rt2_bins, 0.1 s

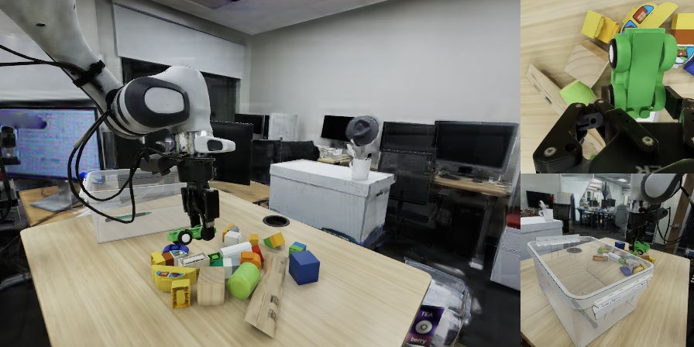R 486 -211 105, -5 -20 -98, 27 94 -21, 64. Camera 147 -606 371, 79 57 -24, 60 -80 5

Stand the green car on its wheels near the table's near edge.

0 108 127 125 140 126 128 185
